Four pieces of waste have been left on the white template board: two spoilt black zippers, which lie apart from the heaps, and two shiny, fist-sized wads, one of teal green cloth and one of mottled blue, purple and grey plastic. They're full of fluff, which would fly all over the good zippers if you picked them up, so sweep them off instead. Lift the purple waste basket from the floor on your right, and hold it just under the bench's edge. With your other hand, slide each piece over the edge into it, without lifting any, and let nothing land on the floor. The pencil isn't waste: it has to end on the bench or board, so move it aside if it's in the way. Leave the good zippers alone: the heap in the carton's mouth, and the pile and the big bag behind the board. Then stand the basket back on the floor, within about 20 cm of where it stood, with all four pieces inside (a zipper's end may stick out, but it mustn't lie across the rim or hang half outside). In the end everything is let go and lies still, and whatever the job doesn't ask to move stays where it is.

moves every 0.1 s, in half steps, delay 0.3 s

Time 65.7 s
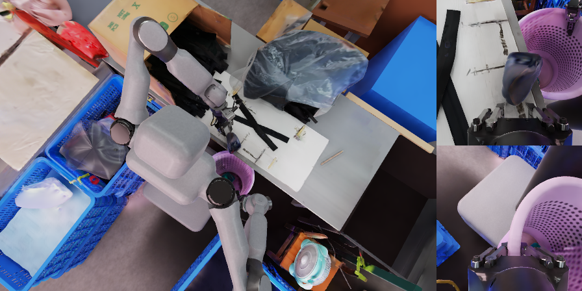C580 R513871243461592509490486599014e528749165 L516843320521590462420494440032e443711379

L527496483502530485500
L525494480504532483500
L525494480505534482500
L522494479504534483500e508522509
L522494479505532485500e504528514
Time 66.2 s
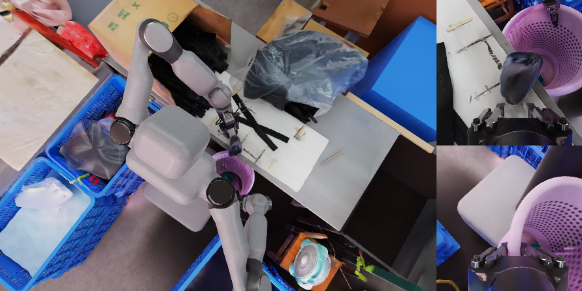C580 R513871243461592509490486599014e528749165 L522843317522589460406509467032e446714380

L522494475504532483500
L519494469504532483500
L514496470504530483500
L508494460501522487500e506528510
L501496450500512493500e506536513
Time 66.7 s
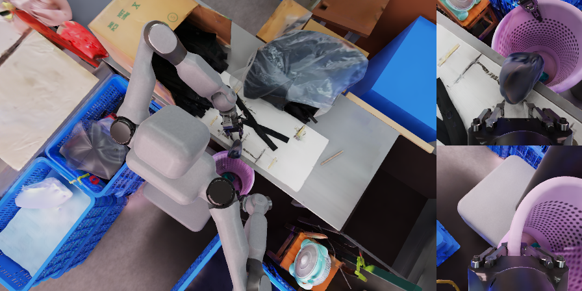C580 R513871243461592509490486599014e528749165 L527842312523588458403524497032e450718380

L495494432498508497500
L492496432498506497500
L494496452e508530509
L492486465e495530515
L498472466497502499500
